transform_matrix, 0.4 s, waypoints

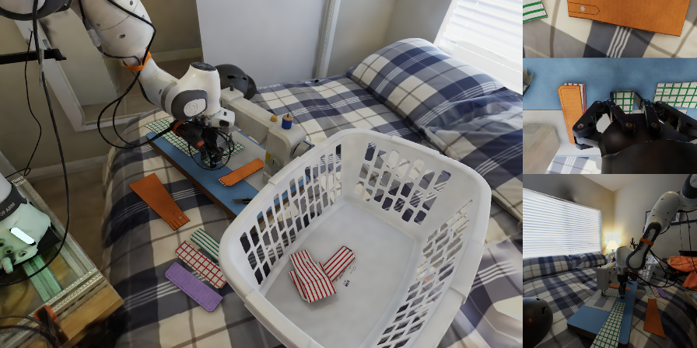R 534 -104 74, -7 4 -100, 7 100 4, 47. Camera 91 -713 732, 55 45 -70, 65 -76 2
matrix: -0.996 0.066 -0.066 0.534 0.063 0.997 0.042 -0.104 0.069 0.038 -0.997 0.074; gripper: 0.047

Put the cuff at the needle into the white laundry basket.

matrix: -0.995 0.076 -0.064 0.527 0.074 0.997 0.037 -0.106 0.066 0.032 -0.997 0.106; gripper: 0.036
